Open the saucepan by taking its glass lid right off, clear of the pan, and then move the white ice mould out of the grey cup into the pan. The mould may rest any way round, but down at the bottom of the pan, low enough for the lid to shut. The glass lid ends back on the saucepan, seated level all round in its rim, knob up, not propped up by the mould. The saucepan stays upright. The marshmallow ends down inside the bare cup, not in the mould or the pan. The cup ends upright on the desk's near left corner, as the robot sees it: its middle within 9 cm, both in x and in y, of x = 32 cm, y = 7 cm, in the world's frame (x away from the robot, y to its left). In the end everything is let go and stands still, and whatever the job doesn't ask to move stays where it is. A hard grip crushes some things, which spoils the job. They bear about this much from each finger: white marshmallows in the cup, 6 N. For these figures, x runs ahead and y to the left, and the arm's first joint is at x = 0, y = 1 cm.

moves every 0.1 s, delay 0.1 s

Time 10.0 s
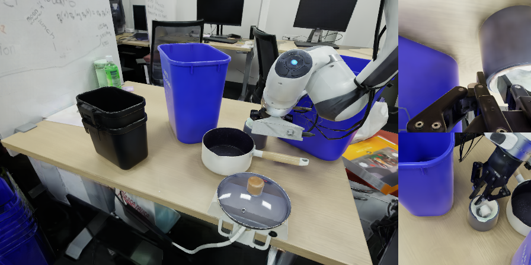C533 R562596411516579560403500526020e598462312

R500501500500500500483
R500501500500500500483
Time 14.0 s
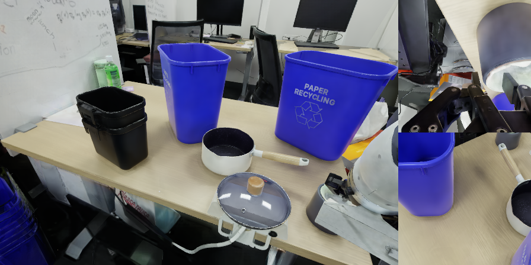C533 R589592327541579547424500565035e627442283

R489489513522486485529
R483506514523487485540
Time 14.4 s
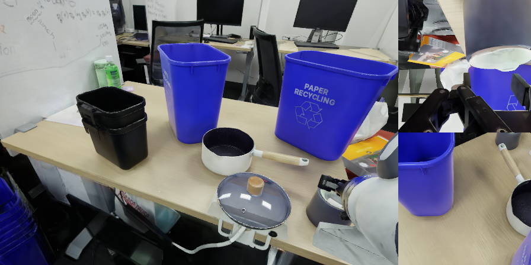C533 R585588332543555572414500551059e614446281

R499498502503498499518
R501499500500500501509
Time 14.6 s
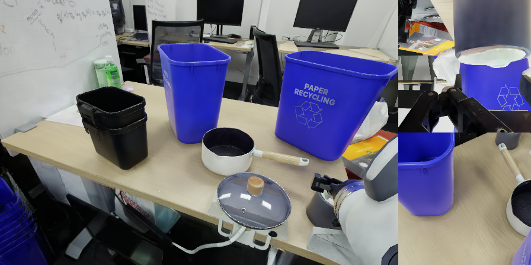C533 R583587333542549576413500548077e609447281

hold
hold
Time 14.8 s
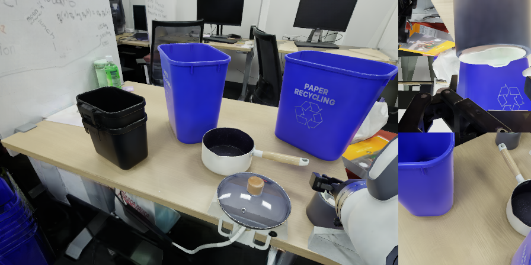C533 R584587333542550576413500549082e610447281

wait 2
R500507500
R500514500
R500515500
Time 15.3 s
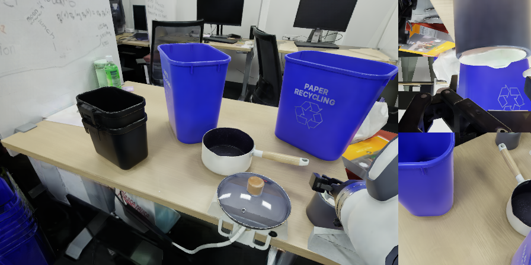C533 R584589333542550576413500549082e609448281

R498510501
R497505500
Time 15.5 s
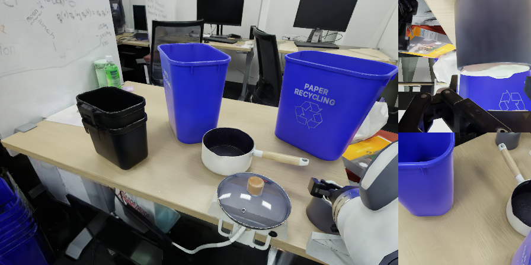C533 R584592334542550576413500549082e605449280

R500506499e493504493
R501505500499500499484
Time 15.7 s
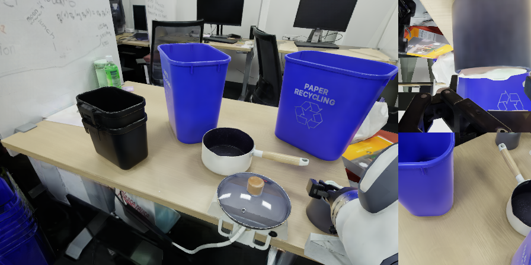C533 R584592333542550576412499548082e604450278

R500502500500500499484
R499499500500501500487
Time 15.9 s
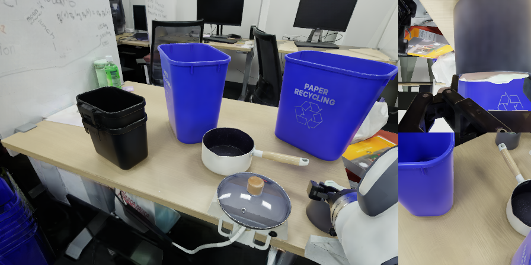C533 R584593334542550576412500548078e603450277

R500500500500501500491
R500500500500500500491
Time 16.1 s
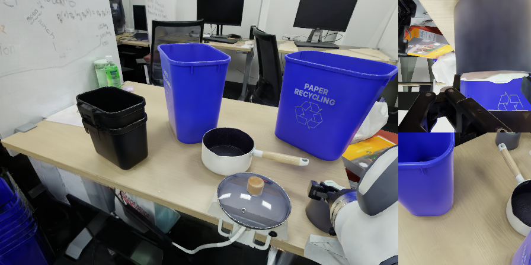C533 R584593334542550576412500548076e603450277

R500500500500500500491
hold
R500490500
R500481500
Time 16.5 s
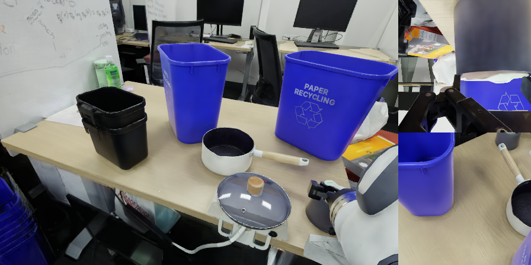C533 R584593334542550576412500548076e604450277

R500467499
R502461498
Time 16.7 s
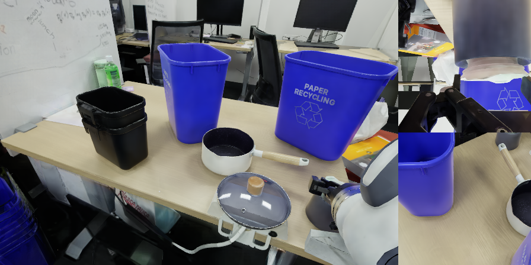C533 R583588334542550576412500548076e608448278

R502464499
R502470499
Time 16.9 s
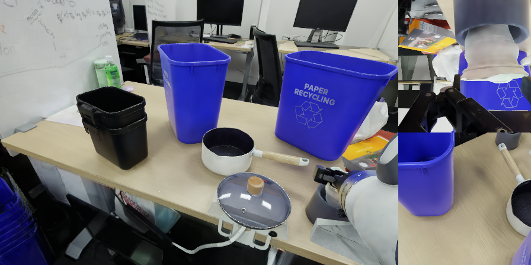C533 R583580334542550576412500548076e617444278

R501486499
R501496499
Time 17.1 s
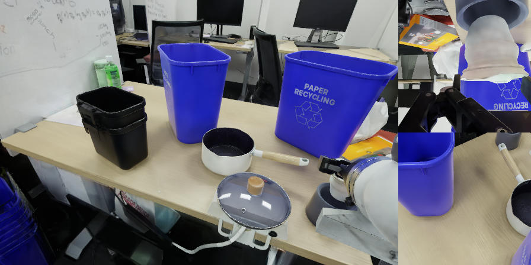C533 R583575334542550576413500548076e623443279

R501501499
hold
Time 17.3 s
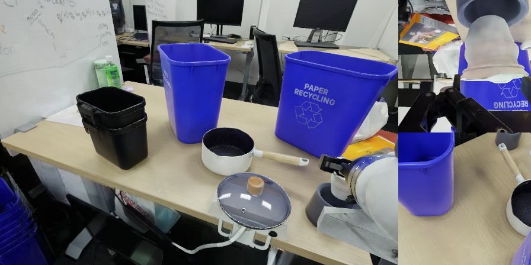C533 R584575334542550576412500548076e623442279

hold
hold
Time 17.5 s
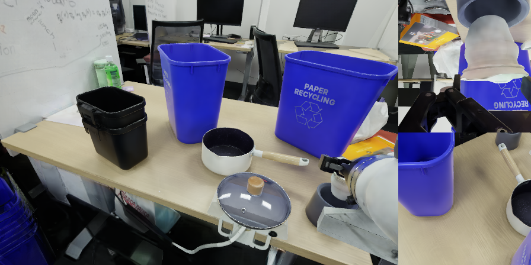C533 R584575334542550576413500548076e623442279

R499494500491494494490
R497489500482487488490
R498490502475481482490
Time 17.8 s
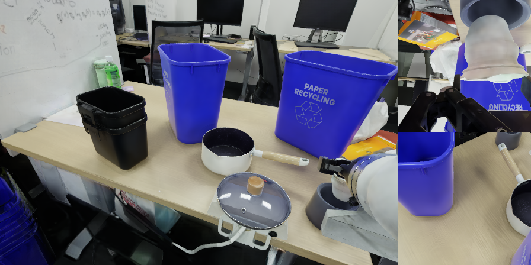C533 R583574333540553574410510542076e627442280

R500496502474476477490
R499505501475473474490
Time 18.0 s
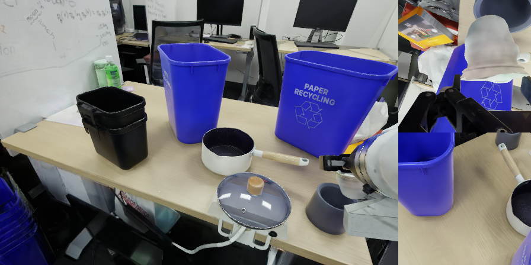C533 R582571334537561570408530523076e636441282

R497506500477472474490
R498509500479471474490
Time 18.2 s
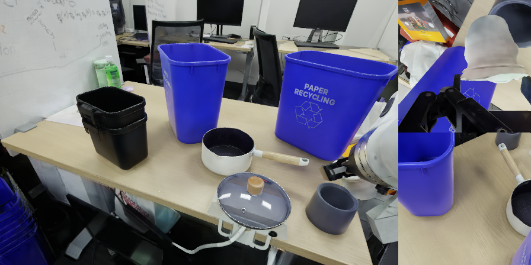C533 R582572334536566566414550496076e638440283

R498511499481470474490
R498514499483470473490
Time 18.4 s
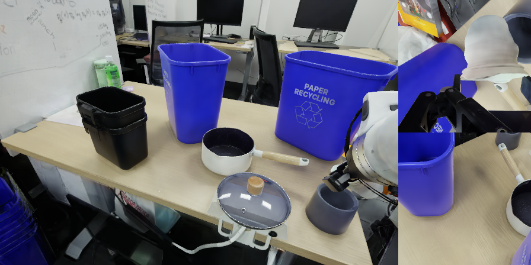C533 R581574334535569563429564469076e638440284

R498516500484470473490
R498517500485470471490
